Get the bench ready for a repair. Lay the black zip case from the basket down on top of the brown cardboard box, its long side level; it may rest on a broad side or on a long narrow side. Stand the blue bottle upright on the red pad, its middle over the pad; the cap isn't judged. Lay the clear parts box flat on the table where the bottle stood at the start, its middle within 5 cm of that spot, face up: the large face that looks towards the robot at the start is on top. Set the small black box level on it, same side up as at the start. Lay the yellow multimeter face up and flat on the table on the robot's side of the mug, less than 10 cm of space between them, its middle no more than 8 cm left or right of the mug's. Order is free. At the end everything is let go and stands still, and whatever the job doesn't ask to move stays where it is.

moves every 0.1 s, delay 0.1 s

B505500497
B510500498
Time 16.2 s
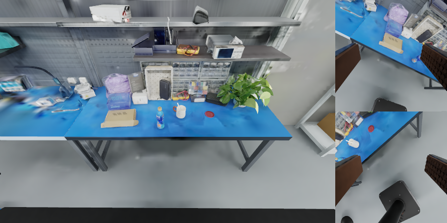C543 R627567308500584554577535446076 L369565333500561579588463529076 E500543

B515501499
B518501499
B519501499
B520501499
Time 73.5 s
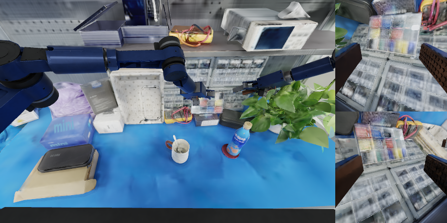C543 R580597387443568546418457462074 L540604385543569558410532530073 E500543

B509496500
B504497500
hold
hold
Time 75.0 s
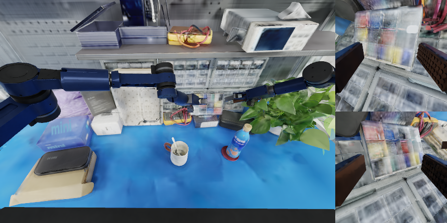C543 R580618394442565549419455463069 L540621393549562561413535534068 E500543

R497527516499500501495 L499521517501500499495
R495520518 L501516518
R495517519 L502514519
R493512516 L505511514
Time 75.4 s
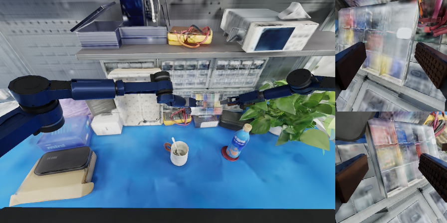C543 R579627402441565548419454463064 L540628401550561562413535535064 E500543

R490509512 L508508510
R490505507 L509504505
R490503503 L508502502
R495501501500500500495 L505501501500500500495
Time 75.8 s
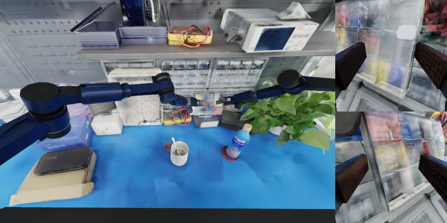C543 R575630405441565548419454463064 L542630404549561562413535534065 E500543

R498500500500500500495 L502500500500500500495
R500500500500500500495 L500500500500500500495
R500500500500500500495 L501500500500500500507
R500500500500500500495 L501500500
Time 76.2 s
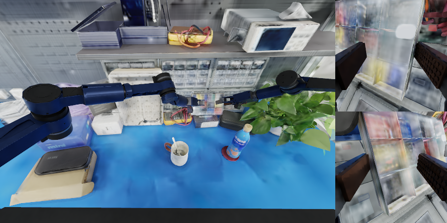C543 R576630405442565548419454464060 L543631405549561562413535534064 E500543

R499501500500500500495
R499501499500500500495
R499500499500500500495
R499500499500500500495
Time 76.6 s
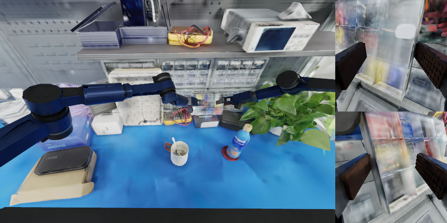C543 R576630406442565549418455464056 L543631405549561562413535534064 E500543

R499500499500499500495
R499500499500499500495
R499500500500500500495
R499501500500500500507
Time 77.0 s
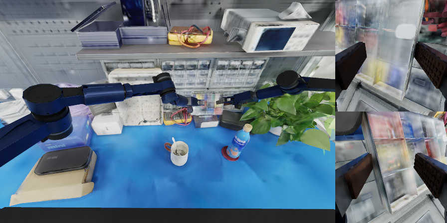C543 R577630406442566549418455464054 L543631405549561562413535534064 E500543

hold
R498500499
hold
hold
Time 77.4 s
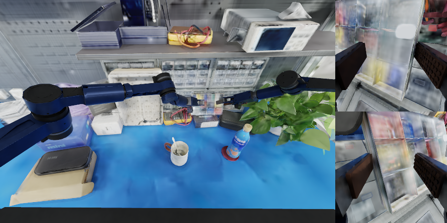C543 R577630406442565549418455464054 L543631405549561562413535534064 E500543

hold
R499496495 L500496495
R499492491 L501491491
R499484484499500500500 L500484484
R498478478 L500478478499501499500
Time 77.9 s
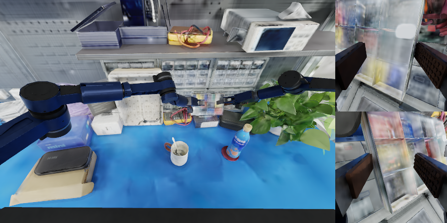C543 R576627402442566548418454464054 L542628401548561562412535533064 E500543

R494475471495500500500 L495474471495501499500
R490475465491500500500 L491474466491501500500
R487475466491500500500 L489475466490501500500
R487478466490500500500 L488476467490500499500
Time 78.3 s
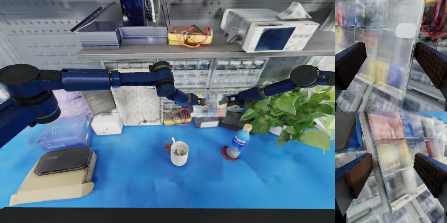C543 R573617387442571540418450471054 L539618387549568554413539530064 E500543

R489484476493500500500 L491483477492500499500
R493489487496500500500 L495489487495500500500
R496495493 L498495494
R498498498 L500498498
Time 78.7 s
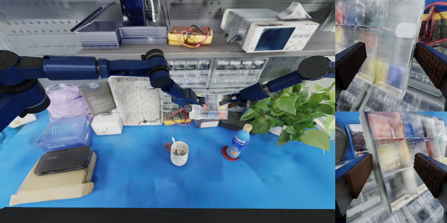C543 R570613380443574535418448475054 L536613380549572548413541526064 E500543

hold
hold
R495500496 L497499497
R491499493499500500500 L493498493498501500500
R482496485496500500500 L485495486496501500500
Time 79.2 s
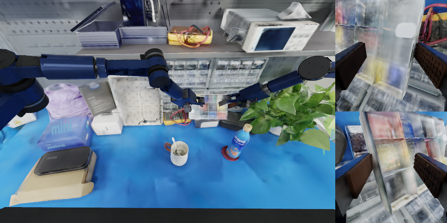C543 R568613379443574534418448476054 L534613379549573547413542526064 E500543

R475494479494501500500 L477493482494501500500
R465491472492501501500 L467490475492502500500
R458490465491501501500 L460488469490502500500
R454489462490501501500 L456487467490502500500
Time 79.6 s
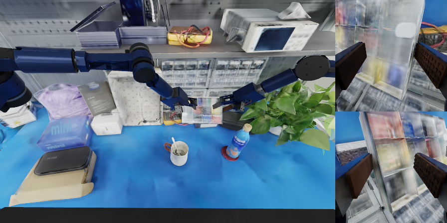C543 R555610367443578526418445485054 L521610368550579537413544523064 E500543

R453488461490500501500 L455487466489502500500
R452488461490501501500 L454487466489501500500
R452488461490501501500 L455487466489501500500
R452489460489501501500 L455489465489502500500
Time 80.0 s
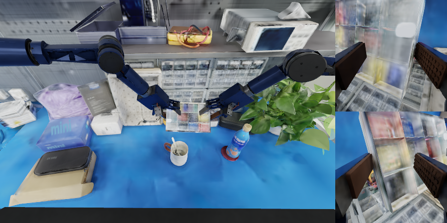C543 R535605351442580515419442497054 L501605352550584522413546518064 E500543

R453490460489501500500 L455490465489502500500
R453497460489501500500 L455496465489501501500
R453503459489501501500 L455502465488501501500
R455512459489501501500 L457511465488502500500
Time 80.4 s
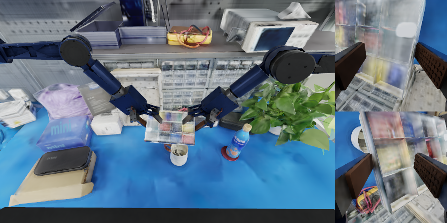C543 R516604334442581502419442510054 L482604337549587505413548514064 E500543

R457519460489501501500 L459518466488501500500
R460528462489500501500 L462527467489501500500
R463534464490500501500 L464534468489501500500
R467539466490501501500 L467540470489500501500
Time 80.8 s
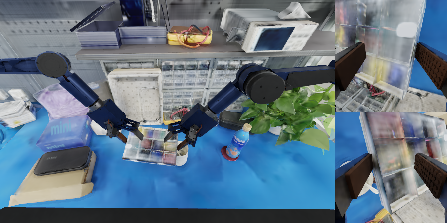C543 R499615318441580490420443521054 L465614322548587489413549509065 E500543

R470543468490501500500 L471543473490500501500
R471545469490501500500 L473544473490501500500
R472545469491500501500 L473544473490500500500
R477540474492500501500 L477540477491500501500
